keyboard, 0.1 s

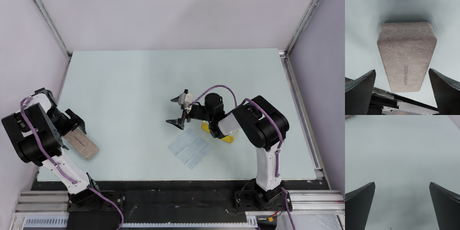R -26 852 522, -96 10 26, 23 -25 94, 87. L -429 907 425, 2 100 -1, 64 0 77, 87. Camera 950, -2 86 51, 100 2 0

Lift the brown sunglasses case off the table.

L> f3
